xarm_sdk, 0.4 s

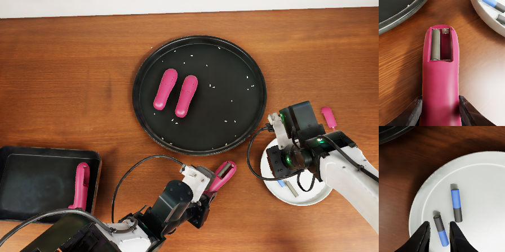R 282 -150 73, 22 13 -97, 29 -96 -6, 18. L 216 21 31, 50 -58 -64, -60 -77 23, 30. Camera 29 37 925, 37 3 -93, 0 -100 -3
right.set_servo_cartesian([282.5, -149.5, 72.9, -176.4, -14.6, 15.9])
right.set_gripper_position(160)
left.set_servo_cartesian([216.3, 20.9, 30.7, 159.9, -46.9, -22.9])
left.set_gripper_position(273)

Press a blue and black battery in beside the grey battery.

right.set_servo_cartesian([282.4, -170.9, 48.8, -180.8, -17.3, 25.3])
right.set_gripper_position(200)
left.set_servo_cartesian([213.7, 20.9, 28.6, 160.5, -46.4, -24.1])
left.set_gripper_position(165)
